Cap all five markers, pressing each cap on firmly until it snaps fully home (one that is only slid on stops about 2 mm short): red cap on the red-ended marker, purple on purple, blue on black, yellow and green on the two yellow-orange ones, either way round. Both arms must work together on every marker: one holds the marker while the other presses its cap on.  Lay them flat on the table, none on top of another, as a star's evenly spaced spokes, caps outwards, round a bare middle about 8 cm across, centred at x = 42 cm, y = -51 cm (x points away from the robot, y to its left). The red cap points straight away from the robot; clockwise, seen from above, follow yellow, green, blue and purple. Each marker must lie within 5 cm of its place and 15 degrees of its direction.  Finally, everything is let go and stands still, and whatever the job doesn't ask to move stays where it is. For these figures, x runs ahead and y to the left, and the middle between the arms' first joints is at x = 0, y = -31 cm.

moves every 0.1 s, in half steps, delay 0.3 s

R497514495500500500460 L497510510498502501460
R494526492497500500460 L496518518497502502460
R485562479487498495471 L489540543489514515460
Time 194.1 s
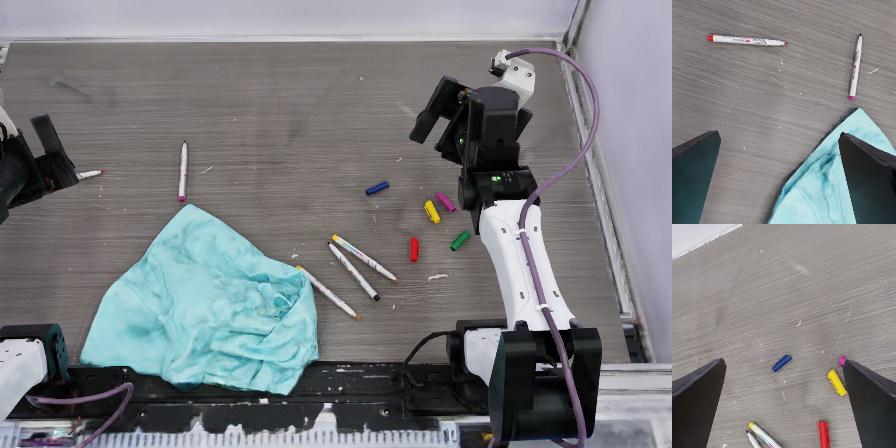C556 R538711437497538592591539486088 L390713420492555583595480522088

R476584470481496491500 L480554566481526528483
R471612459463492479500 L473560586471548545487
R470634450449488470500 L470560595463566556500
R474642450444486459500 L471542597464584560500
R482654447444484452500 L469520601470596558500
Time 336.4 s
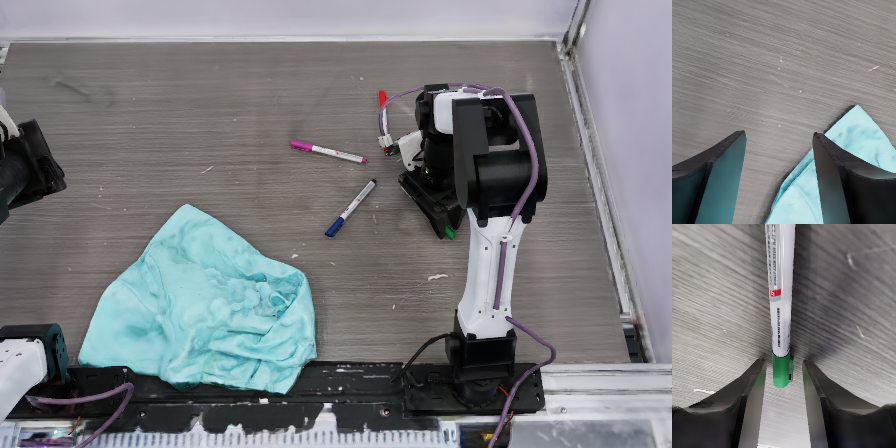C556 R541767428499600497581502558029 L390713420492555583596481522051

R500438532529498499500
R500414532530502501521
R499396526528504502521
R495378521545528508515
R493364517562550515500
R492360516579572528500
R490370514588582538500
R489388523592584550500
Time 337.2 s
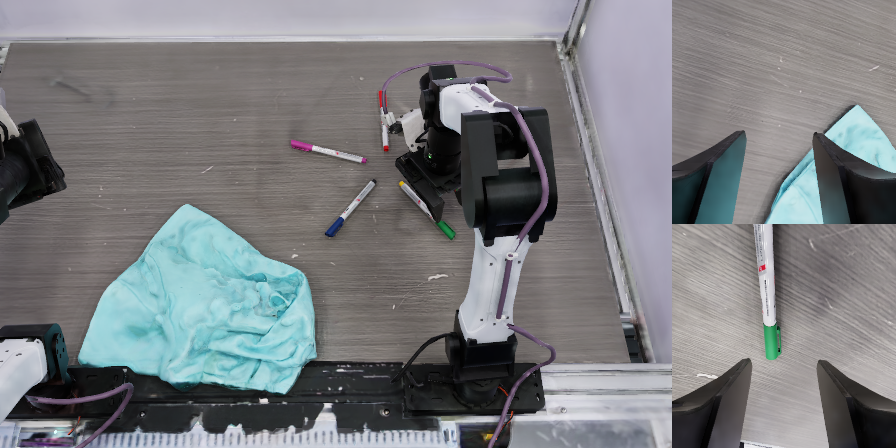C556 R541752432498599517585493552050 L390713420492555583596481522051

R485398530592580560500
R481390538595572568500
R481374546598566575500
R479366547589552569500
R482362544580540564500
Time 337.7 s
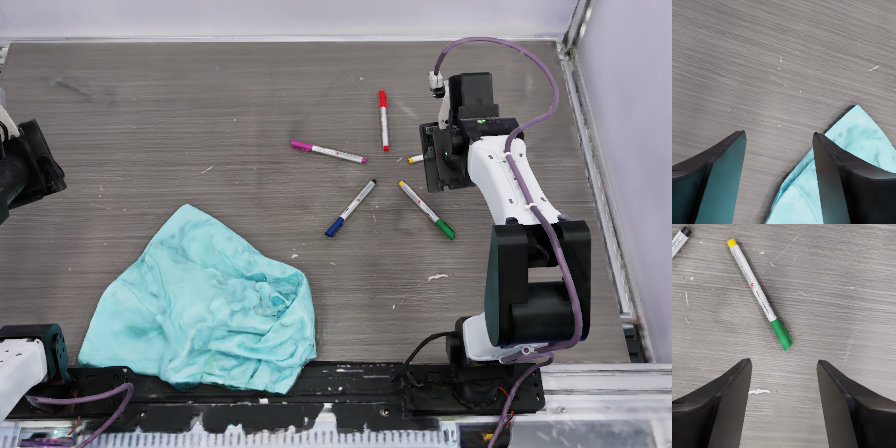C556 R541734431497577564600500504050 L390713420492555583596481522051

R483380539557524545500
R486404529539514531500
R490434520526508519500
R493448515521504512500
R495448513520502508500
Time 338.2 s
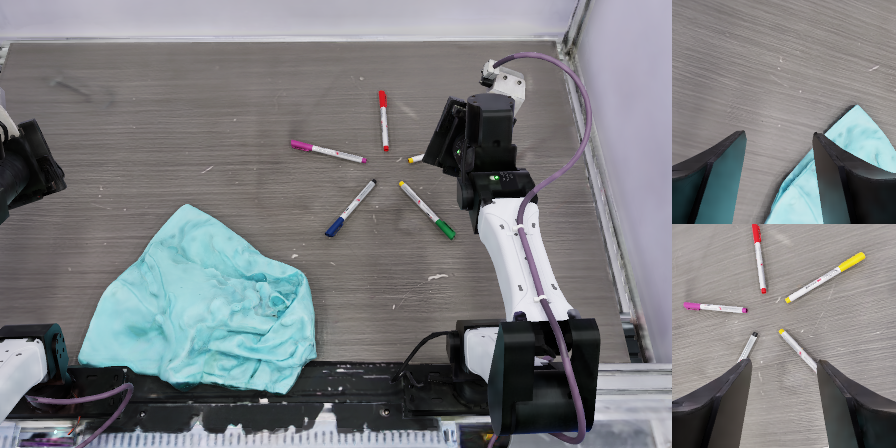C556 R539717435498546589593533485050 L390713420492555583596481522051

R495450513519500506500
R496452512518500504500
R495452511518500504500
R495454511517500503500
R496460508514500502500
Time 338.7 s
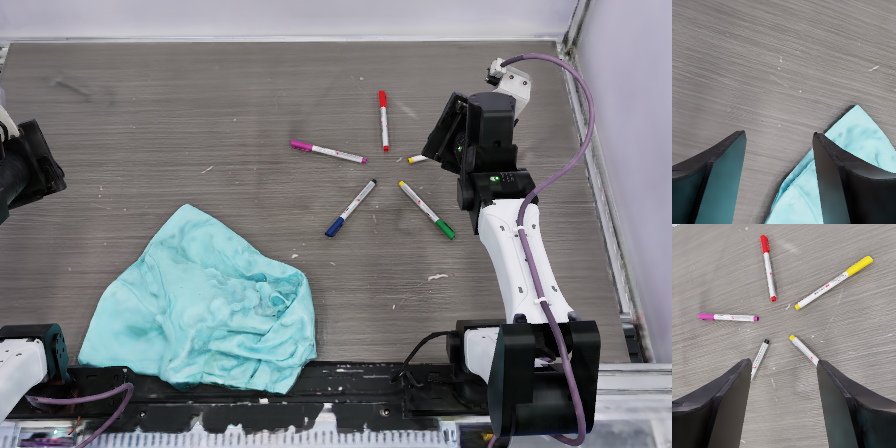C556 R538717436498545589592537484050 L390713420492555583596481522051

R497472507510498500500
R498486504
hold
hold
R499504498
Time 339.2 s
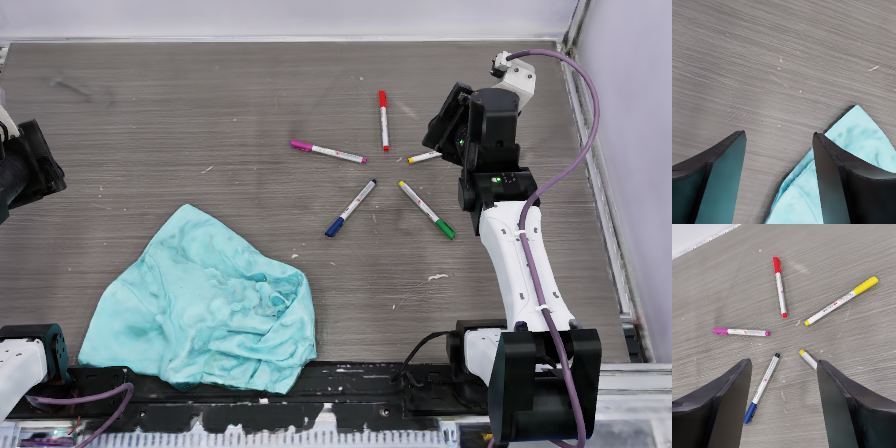C556 R538710437498538593591539486050 L390713420492555583596481522051

hold
R499504498
hold
hold
hold
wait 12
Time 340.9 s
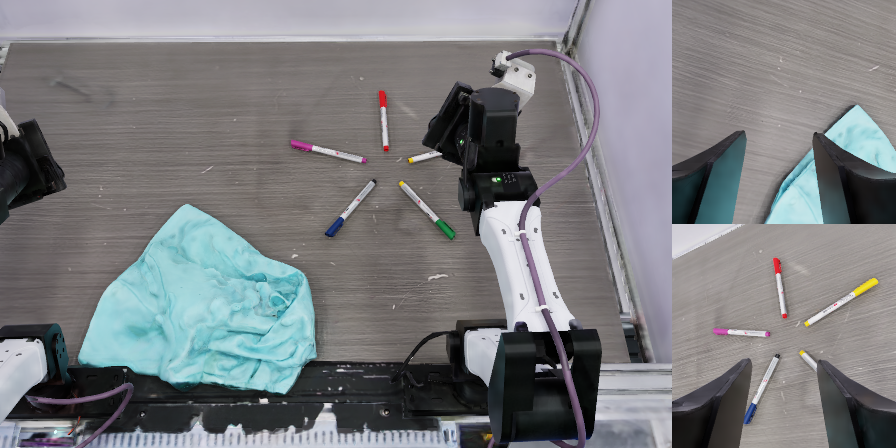C556 R538711437498538592591539486050 L390713420492555583596481522051

done
